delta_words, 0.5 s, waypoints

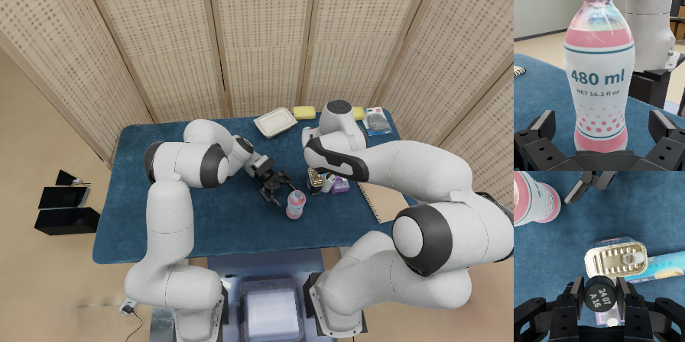R 217 948 571, 0 100 0, 2 0 100, 29. L 95 1065 498, 69 27 -68, -71 2 -71, 85. Camera 1159, -2 86 51, 100 3 0

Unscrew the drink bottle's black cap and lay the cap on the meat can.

R right 9 down 53 away 27 ccw 8 close 29 L left 33 up 29 away 38 cw 1 tipleft 1
